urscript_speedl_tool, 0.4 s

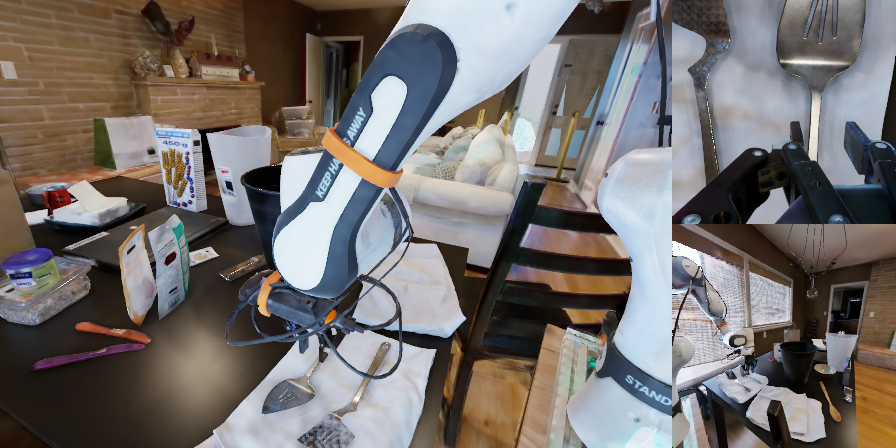R -24 422 430, 1 100 2, -88 0 47, 37. Camera 483, 1 39 92, 100 -3 0

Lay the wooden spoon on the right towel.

speedl(in_tool([-0.148, -0.021, -0.056, -0.04, 0.08, 0.25]), a=5)
rq_move(151)
